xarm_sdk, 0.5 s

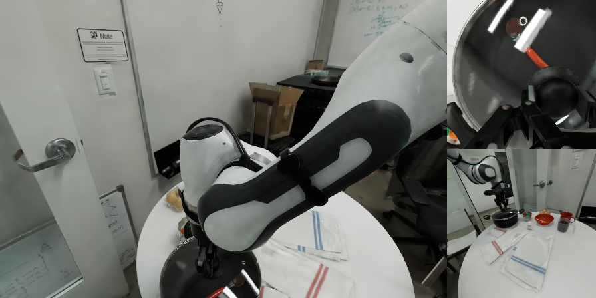R 670 271 153, -2 -2 -100, -42 91 0, 47. Camera 449 519 631, 53 -71 -46, -80 -60 1
arm.set_servo_cartesian([670.0, 271.0, 152.9, -179.8, -1.6, -154.9])
arm.set_gripper_position(447)

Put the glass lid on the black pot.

arm.set_servo_cartesian([672.1, 271.0, 145.1, -179.5, -0.5, -155.9])
arm.set_gripper_position(73)
